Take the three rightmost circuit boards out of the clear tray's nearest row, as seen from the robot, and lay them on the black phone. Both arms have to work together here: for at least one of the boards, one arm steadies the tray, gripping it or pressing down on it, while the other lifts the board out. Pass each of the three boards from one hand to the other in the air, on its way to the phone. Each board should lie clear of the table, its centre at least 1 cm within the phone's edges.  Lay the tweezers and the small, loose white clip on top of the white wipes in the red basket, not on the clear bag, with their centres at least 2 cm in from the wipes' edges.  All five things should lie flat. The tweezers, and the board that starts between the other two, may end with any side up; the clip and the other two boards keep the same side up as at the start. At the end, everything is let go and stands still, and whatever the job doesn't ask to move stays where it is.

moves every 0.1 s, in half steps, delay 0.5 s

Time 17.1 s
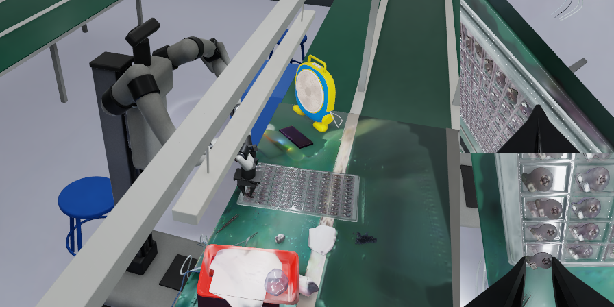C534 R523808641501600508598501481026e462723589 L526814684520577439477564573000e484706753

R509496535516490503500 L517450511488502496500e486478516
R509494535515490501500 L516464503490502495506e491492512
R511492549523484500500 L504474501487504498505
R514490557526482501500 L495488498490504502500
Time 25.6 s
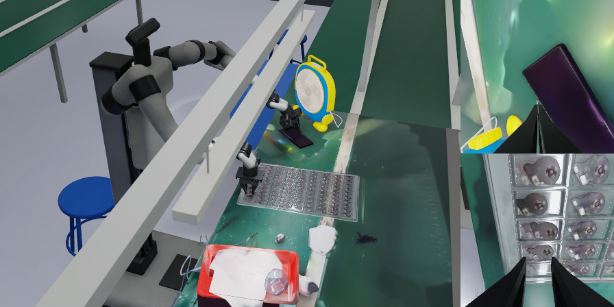C534 R523812642500600499597500476025e465725595 L585803743556582491419557515001e486711752

L502510493
L500512494
L499514492
L501508491
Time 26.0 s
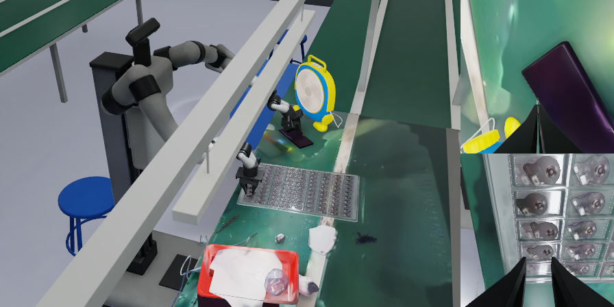C534 R523812642500600499597500476025e465725595 L586806744556583491419556514001e487714751

L501504491
L500500494
hold
L501500496
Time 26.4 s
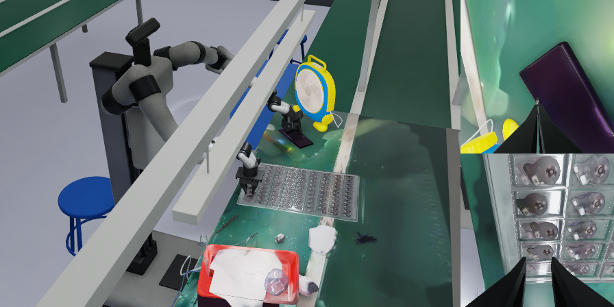C534 R523812642500600499597500476025e465725595 L587807744556583492419556515001e488716750

hold
hold
hold
hold
R502504499 L497506499
